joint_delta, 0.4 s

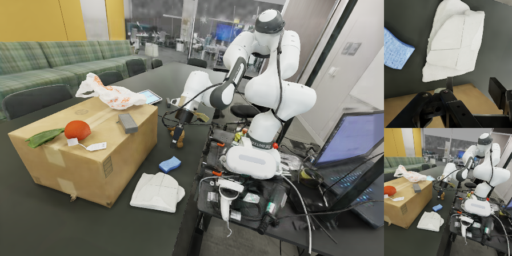R joints -89 47 71 -161 -62 165 28, 358 146 214, 8 52 -85, -22 84 49, 47. Camera 195 657 654, 15 -83 -53, -95 -27 16

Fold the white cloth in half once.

R493489510495517508504499
